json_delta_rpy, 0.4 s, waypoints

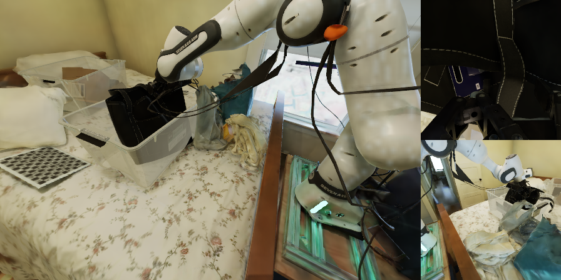R 833 -90 278, 57 -2 -82, 4 100 0, 55. Camera 256 481 603, 31 -72 -62, -89 -44 6

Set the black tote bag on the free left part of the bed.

{"arm": {"position": {"x": 10.2, "y": -0.3, "z": -9.5}, "rotation": {"roll": 0.1, "pitch": -0.2, "yaw": -0.2}}}
